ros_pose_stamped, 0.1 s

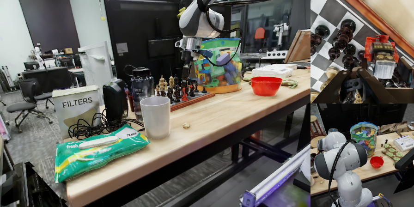R 545 52 102, 16 13 -98, -67 74 -1, 52. Camera -66 584 277, 82 -47 -31, -52 -85 -9
pose: {position: {x: 0.5454, y: 0.0520, z: 0.1023}, orientation: {x: -0.359, y: 0.928, z: 0.034, w: 0.097}}
gripper: {position: 0.0525}

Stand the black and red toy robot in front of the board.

pose: {position: {x: 0.5454, y: 0.0520, z: 0.1023}, orientation: {x: -0.362, y: 0.926, z: 0.037, w: 0.095}}
gripper: {position: 0.0129}
